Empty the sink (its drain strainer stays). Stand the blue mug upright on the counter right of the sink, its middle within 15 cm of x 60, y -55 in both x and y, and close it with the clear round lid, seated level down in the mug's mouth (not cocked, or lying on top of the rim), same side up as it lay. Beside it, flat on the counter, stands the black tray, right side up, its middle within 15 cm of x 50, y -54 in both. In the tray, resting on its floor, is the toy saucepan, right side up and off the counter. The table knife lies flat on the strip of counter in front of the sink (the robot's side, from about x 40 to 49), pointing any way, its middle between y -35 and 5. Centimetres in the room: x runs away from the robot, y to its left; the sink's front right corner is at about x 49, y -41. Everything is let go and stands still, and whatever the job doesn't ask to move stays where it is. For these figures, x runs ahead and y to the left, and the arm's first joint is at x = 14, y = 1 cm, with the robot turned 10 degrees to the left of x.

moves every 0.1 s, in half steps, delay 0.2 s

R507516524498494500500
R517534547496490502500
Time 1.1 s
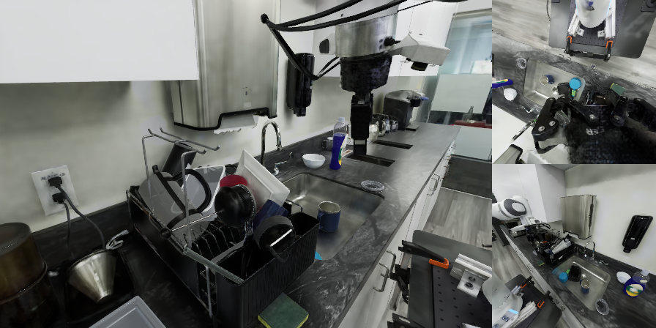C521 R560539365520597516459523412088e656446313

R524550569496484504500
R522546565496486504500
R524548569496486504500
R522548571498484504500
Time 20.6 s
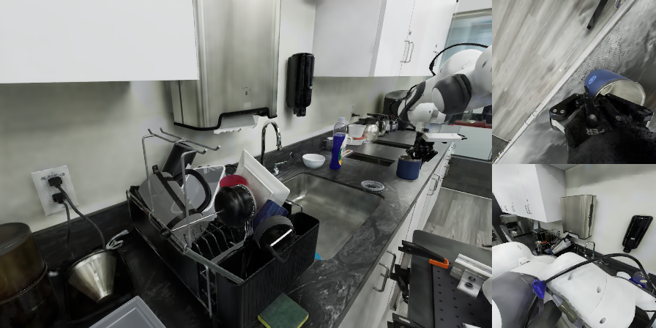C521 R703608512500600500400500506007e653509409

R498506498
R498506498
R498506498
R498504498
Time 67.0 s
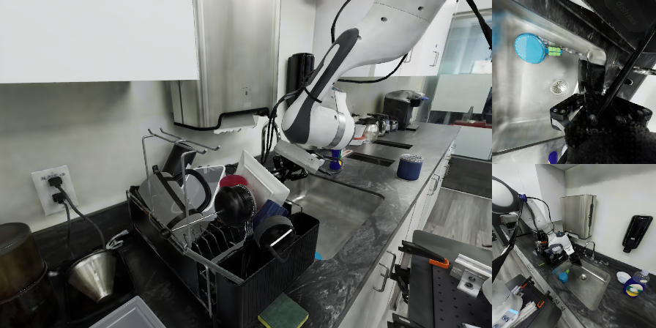C521 R532592438470591529416461538004e599457360

R604436534500480456496
R610428538501480454496
R610424540501480454496
R605422544501478454496
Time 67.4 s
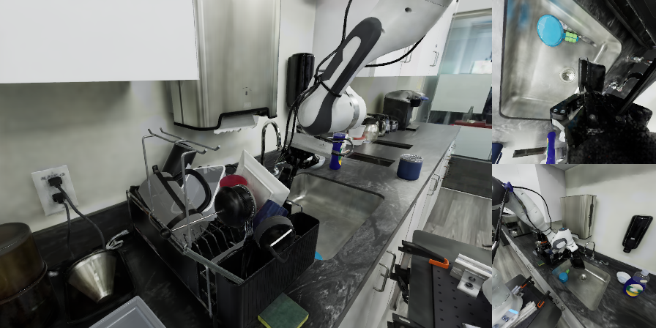C521 R546584445487595528406479527004e603452352

R601422548503478454496
R591430551504478456496
R585440549506480458496
R564454540504484466496
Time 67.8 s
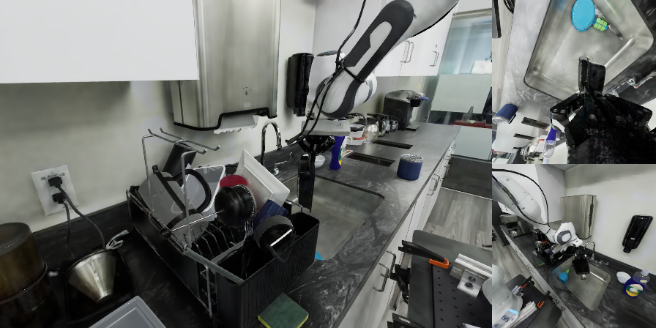C521 R563574452506596528401502514004e610448349

R564462542504482464497
R569464546504480462497
R556470541504482468497
R563472547506480464497
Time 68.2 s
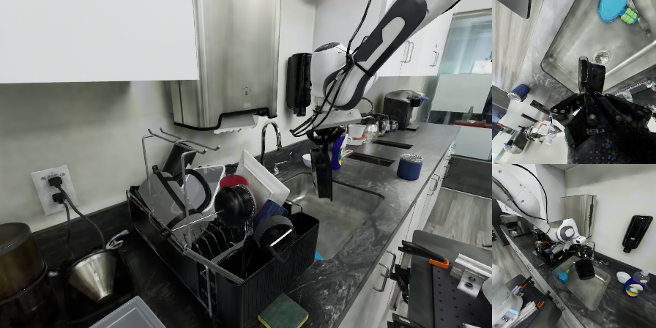C521 R573569456519593531402518506004e613447349

R569476550506478460497
R557480545506482466497
R561486551506482462497
R567488556508478458497
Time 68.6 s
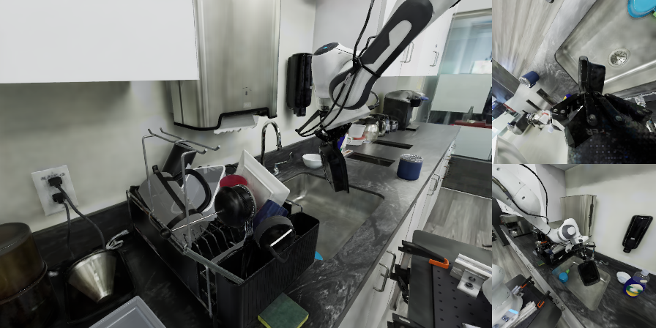C521 R584565462532588535407535495004e613447350

R553490549506484464497
R559494555506482462497
R567496560508478456497
R553494553508482463497
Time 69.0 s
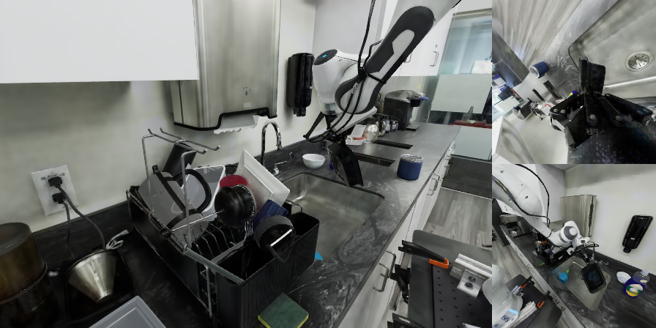C521 R592565466541583539413548488004e611448351

R557498557508480462497
R561502561508478460497
R545498556506480468497
R551502559508478465497
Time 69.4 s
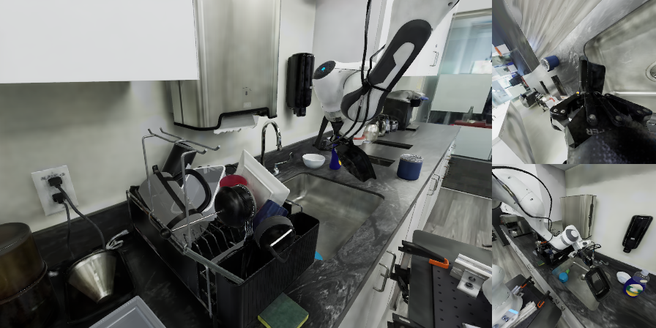C521 R603566471552573545426565481004e606451352

R558504563508474462497
R543502556508480469497
R549510555508480467497
R551516557508480467497
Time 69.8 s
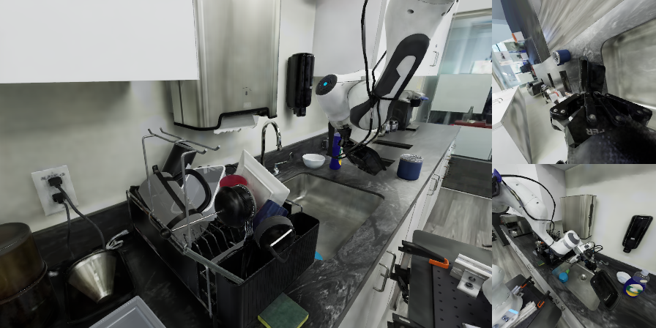C521 R610567476558564551439575475004e601453354

R556524563508480467497
R560534565508480467497
R550542563509484473497
R537542560509486479497
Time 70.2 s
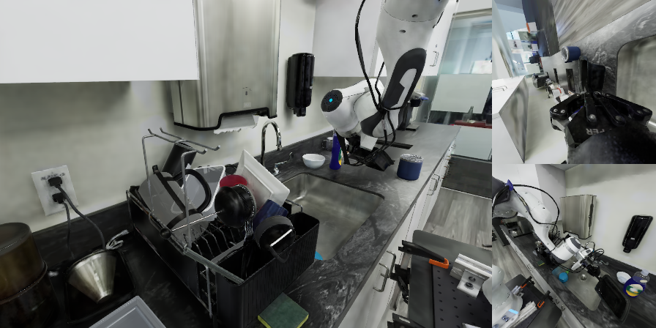C521 R621571481562553557456585470004e593460357

R525538555509488483497
R511522547509490489497
R504518542508492492497
R502514540508492494497
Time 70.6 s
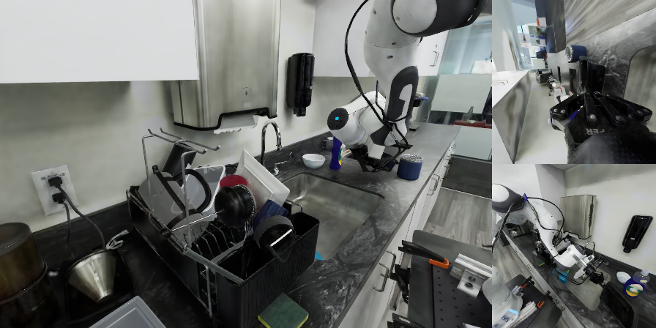C521 R629578486564546561466589469004e585468362

R502514538506494496497
R504514534506494498497
R502514532506494498497
R500514530504494498497
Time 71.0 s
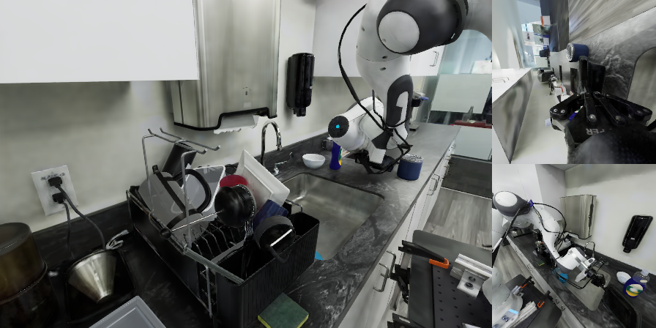C521 R631580488565543563469590469004e581474365

R500514530504494498497
R498514530504494498497
R496510528504494500497
R491508525504494500497
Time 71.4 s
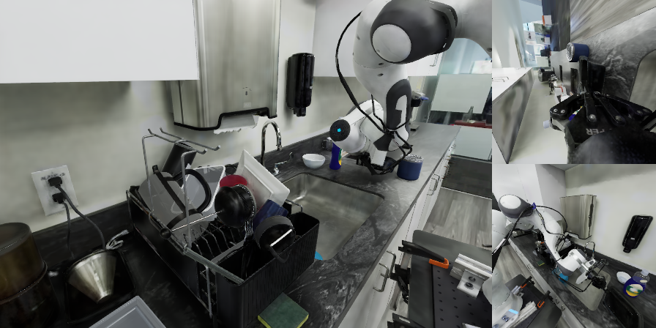C521 R632582489565542563471591469004e580476366

R489504523504496500497
R487502521
R487502521
R489502519
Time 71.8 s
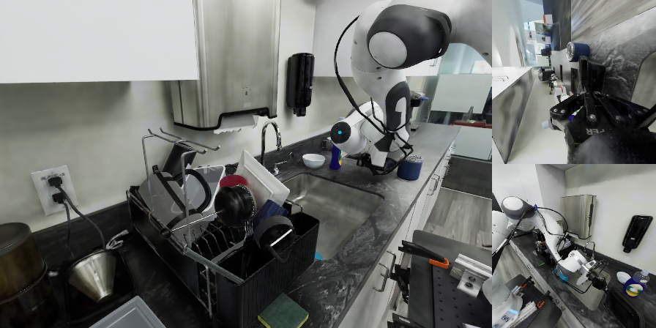C521 R633583490565541564472591469004e579478367

R491502517
R495504512
R498502506
hold
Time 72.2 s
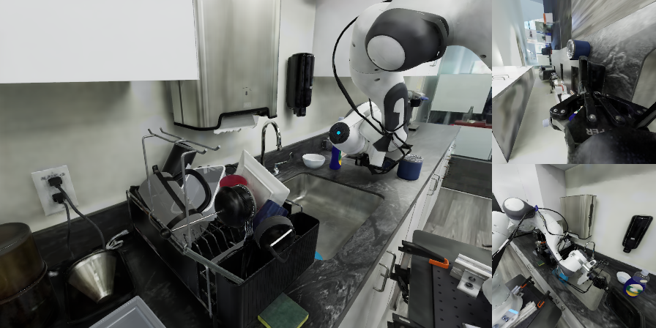C521 R632583492564541565472591470004e578479367

hold
hold
hold
R502518502502500500497
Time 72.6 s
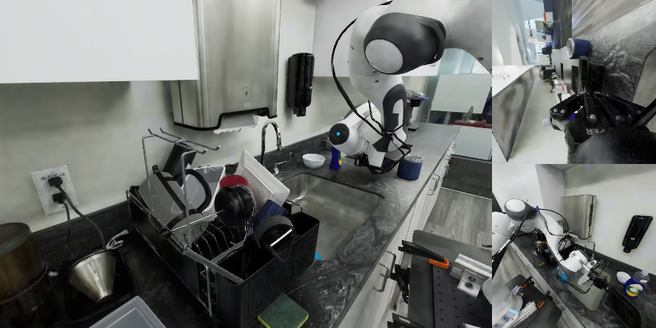C521 R632584493564540565472592471004e578480368

R506536506504500498497
R506550506506500496497
R504558508506500494497
R498556504506498492497
R492550500508498492497
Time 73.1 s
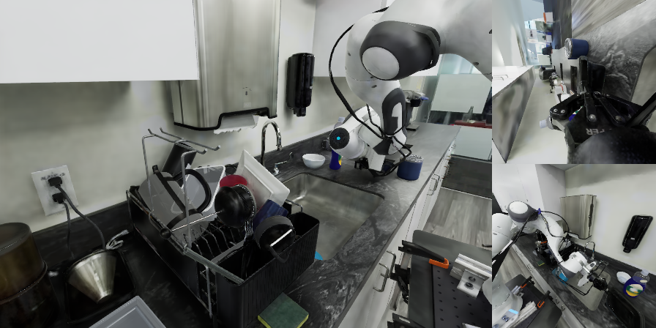C521 R632588492564540566472592472004e577483369

R490542497508498492497
R490540493508500492496
R487542489506500494496
R487544485506502494496
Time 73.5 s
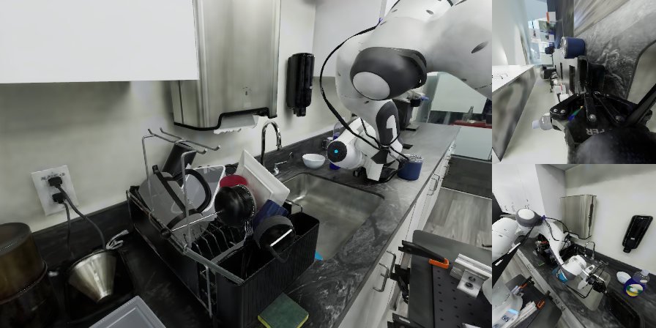C521 R632594493565537567475593474004e573491371

R489544485506502496496
R491544484506502496496
R495532488
R497530488e492522502
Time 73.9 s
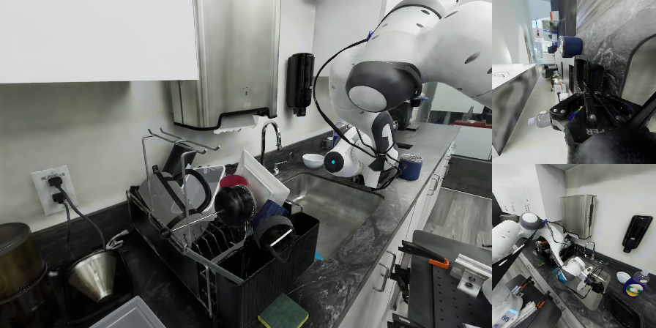C521 R630600492565533569478594476005e570496370

R497528488e494518502
R497528488
R497524488
R497526488500504498495
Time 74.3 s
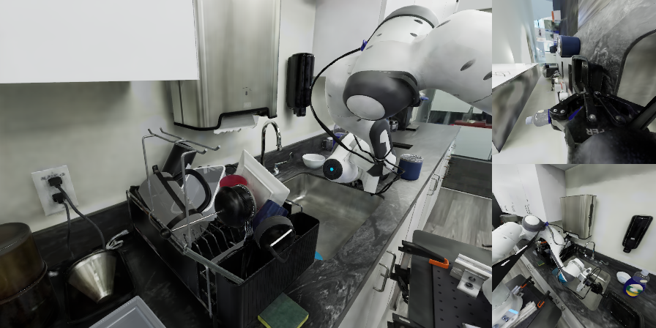C521 R629603491565531570479595477005e569500370

R497526488
R497530488
R497530488
R499524488
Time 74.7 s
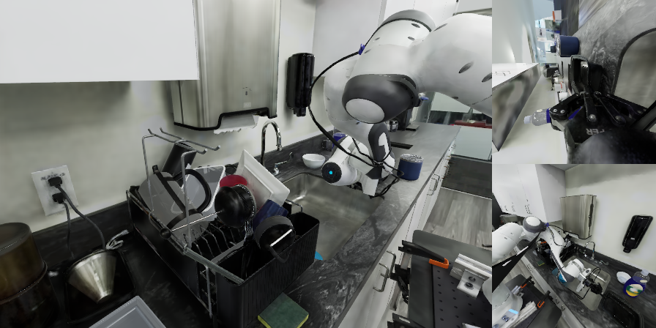C521 R629605491565530570480595478006e568501370

R501518490
R501514490
R503512490
R503512490
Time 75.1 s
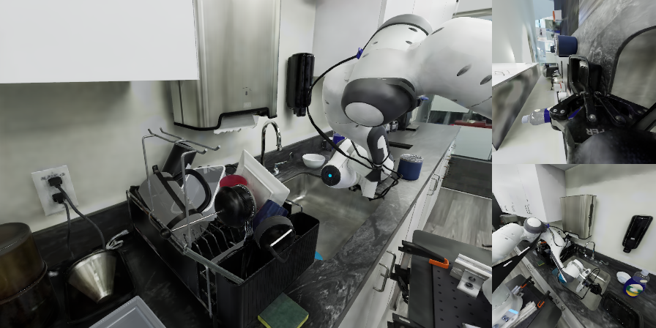C521 R628607490565530570480595478006e568503370

R504510492
R504508492
R504504494
R504504496
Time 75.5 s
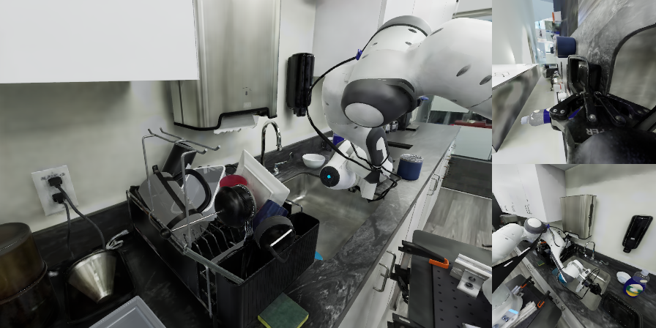C521 R628608490566530569479595479006e568503371

R504504496
R504504496500500498523
R504504496500500498523
R504504496500500498523
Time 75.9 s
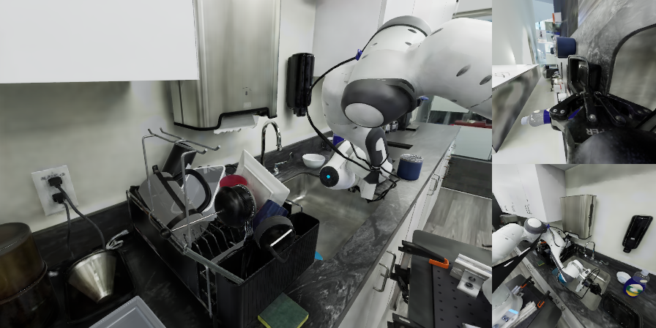C521 R628608490566530569479596479006e568503371

R504498500500500498515
R504490504502500498506
R500484506
R498484506
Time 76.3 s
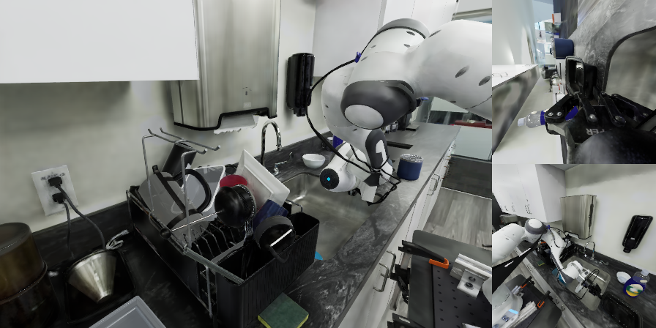C521 R628611488566530568479595478030e568504371

R498484506
R498484506
R496488504
R496492500
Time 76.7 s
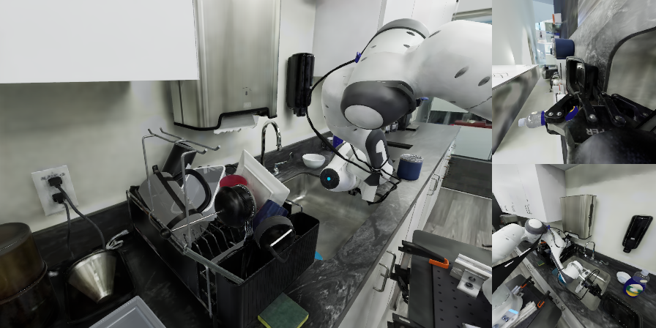C521 R629610489567530568480595478030e568504371

R496496498
R479492477
R462488458
R443486439492500506500
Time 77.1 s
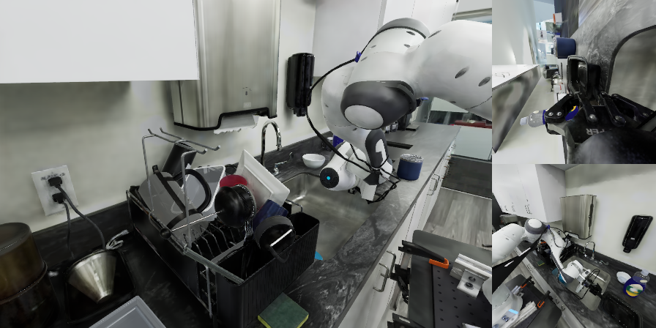C521 R628609489566529569480596479030e568504370

R430488426485500511500
R451492439487502511500
R451496439477502517504
R447502439469500522505
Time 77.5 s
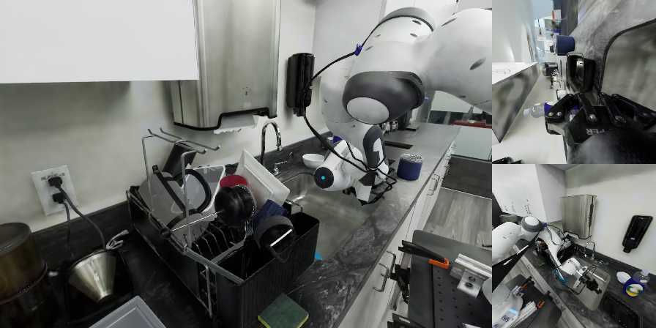C521 R619607484564531570479595477030e566499365

R451506445469500522500
R441508441466500528500
R433510440462498530500
R441510445466498528500
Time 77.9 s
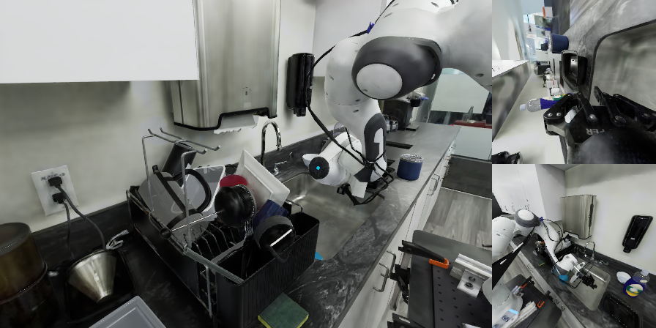C521 R611606478561542567474591467034e569489362

R435508444464498530506
R431508442462498532506
R439508447466498530505
R433504446464496530500
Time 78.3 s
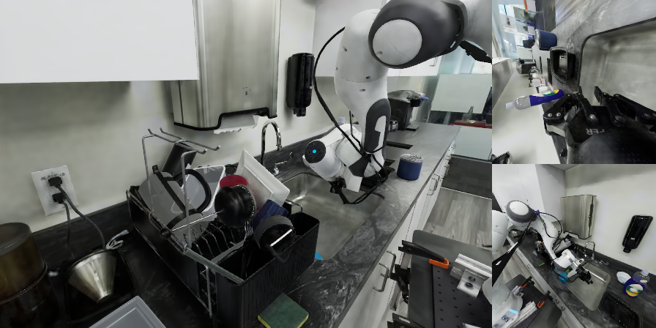C521 R602607472556556561466583455035e575480362

R429504444462496532500
R435504450468496528500
R431502448468494530506
R427502446466494532506
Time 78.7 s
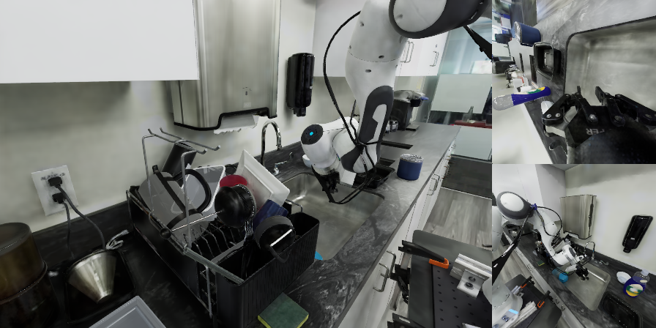C521 R591608464547573550457568440041e585470365

R437504451470496528505
R433504452470496530500
R431504448468494530500
R439506455471496526500
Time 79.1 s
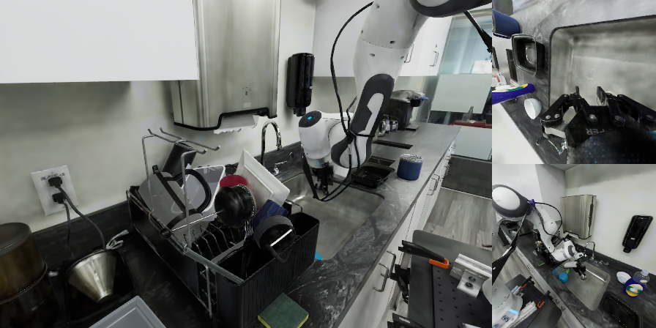C521 R580608458536585538451552430047e593465367

R437508453471496526506
R435512452471496526506
R446514459475496521505
R442518459475496521500
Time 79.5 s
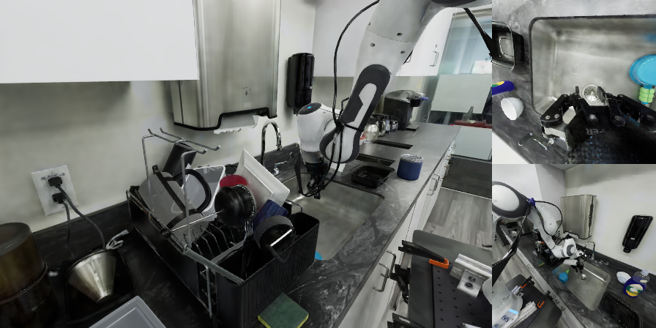C521 R570610450524594525448534422050e598463370

R438524459475498521500
R444522467479498517500
R442532469479498517500
R438544467477498517500
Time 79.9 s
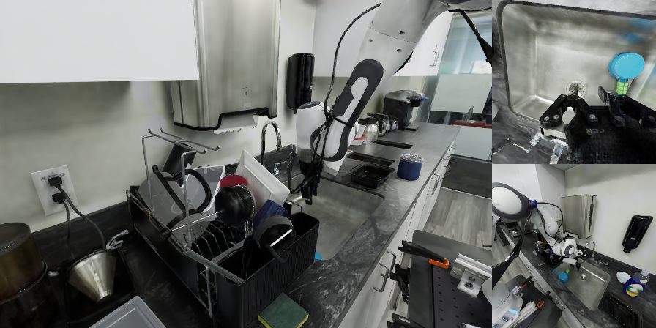C521 R560612443513598513447518417053e602463373

R444546473479500515500
R444556473479500515500
R440564471479500515500
R444562473479502515500
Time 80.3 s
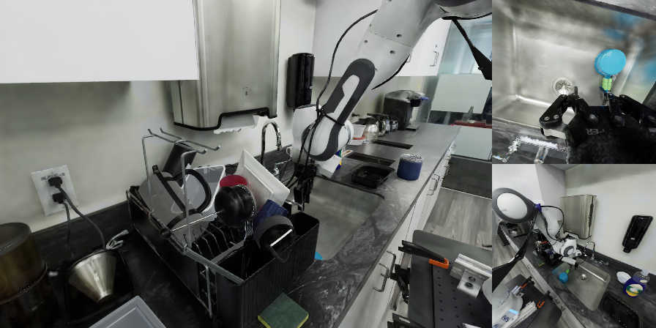C521 R552615436505600502448505414053e603465376

R442568471479502515500
R442568473481502515500
R445566477483502515500
R457552488487502511500
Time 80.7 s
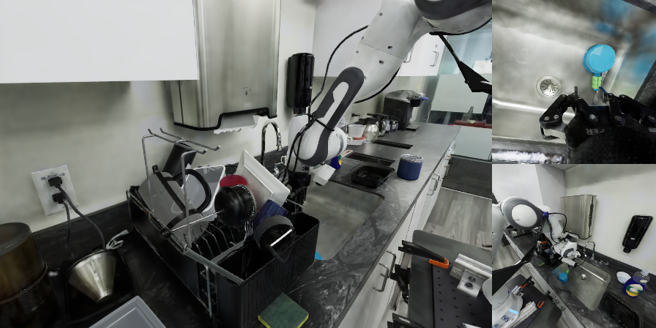C521 R545621430499600494450494414053e602470381

R462546492489502511500
R466540496491504511500
R468536496490504509500
R470534496492504508500
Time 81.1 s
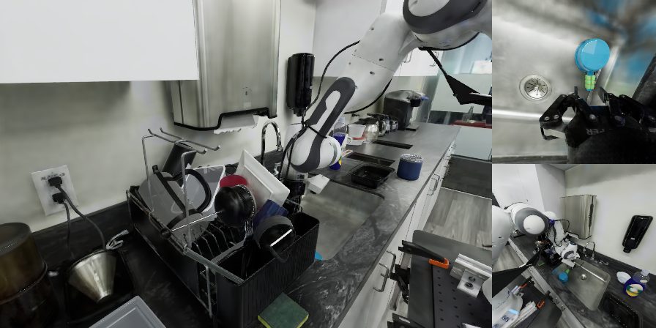C521 R539629425494599486452485414053e601476387

R474532497492504508500
R478528499492504506500
R480526501494504506500
R480526501494506506500
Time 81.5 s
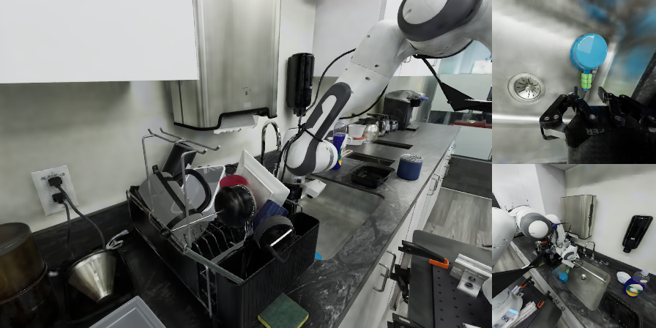C521 R536632423492598483452481414053e601479389

R480526499494506506500
R484522501494506506500
R488520505496504504500
R490516509496504504500
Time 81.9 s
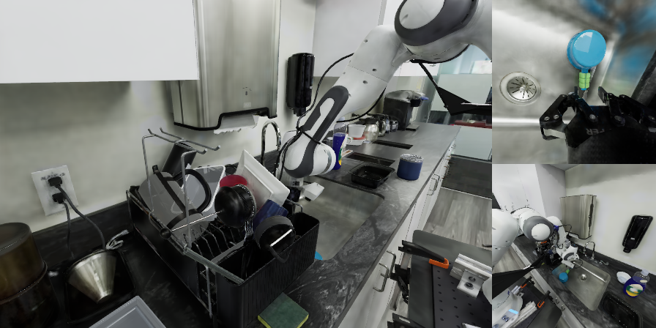C521 R533634422490598480453478415053e601481391

R492514508498506504500
R494512508498506504500
R494512506498506504500
R494510506
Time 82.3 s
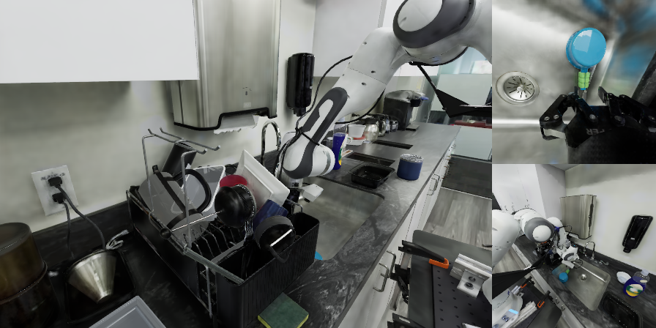C521 R533635422490597479453477415053e601483391

R496508506
R496506504
R496502502
hold
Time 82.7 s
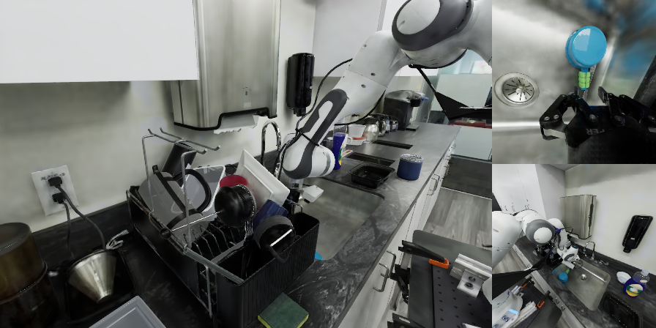C521 R533636422488597478452475416053e601484393

hold
hold
hold
hold
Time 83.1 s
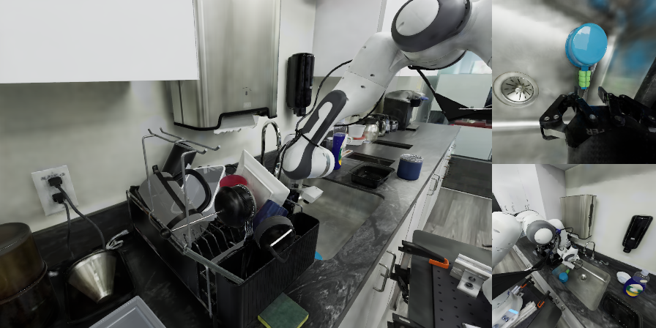C521 R532636423487597479452475416053e601485393

hold
R501526490500504498500
R499550482500508498500
R499550482500510498500
R497560482500510498500
R497556488502508496500
R498546496502508496500
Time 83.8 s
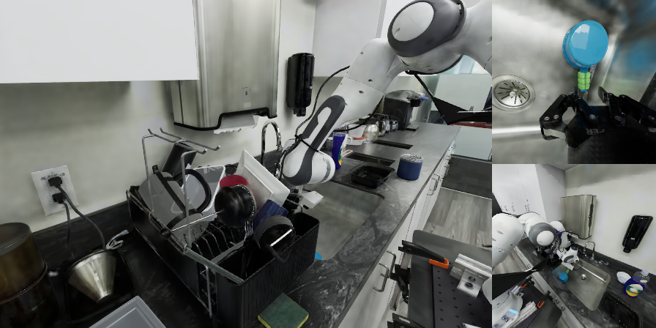C521 R531641420486597479450474417053e600487394

R496542500502506496500
R494538502502504496500
R494534504
R496528506
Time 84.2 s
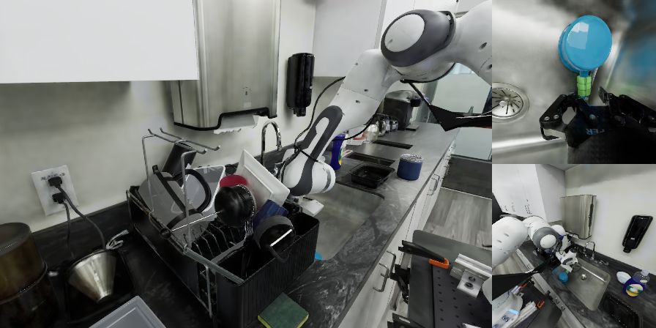C521 R531647418486597478449474418053e598492395

R496526506
R498526506504504496500
R498520506504504496500
R498522506
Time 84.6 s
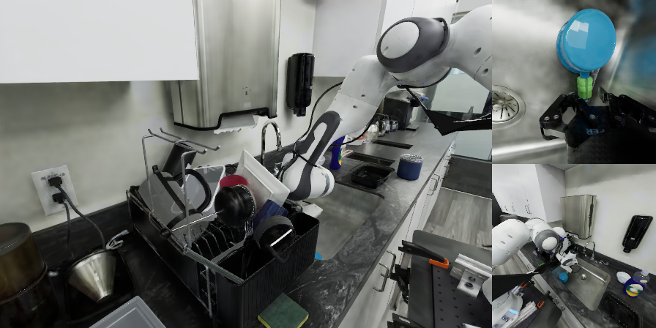C521 R530650417485596478448474418053e597495396

R498522504
R500520506
R500516506
R502512508
